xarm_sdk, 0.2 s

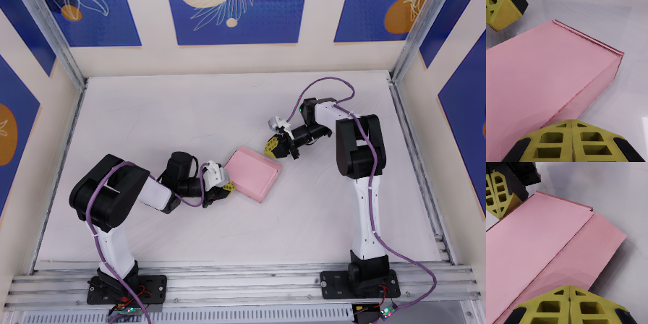R 395 -82 46, -23 89 -39, 96 14 -24, 0. L 279 30 36, 17 -89 -42, -98 -19 0, 0. Camera -178 -5 964, 51 0 -86, -2 -100 -1
right.set_servo_cartesian([395.1, -82.1, 46.3, -148.6, -62.5, 69.9])
right.set_gripper_position(0)
left.set_servo_cartesian([278.9, 30.1, 35.7, 179.6, -65.4, -78.8])
left.set_gripper_position(0)

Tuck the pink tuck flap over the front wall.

right.set_servo_cartesian([390.4, -81.6, 32.5, -149.9, -62.5, 71.0])
left.set_servo_cartesian([278.9, 30.1, 35.7, 179.7, -65.4, -79.0])
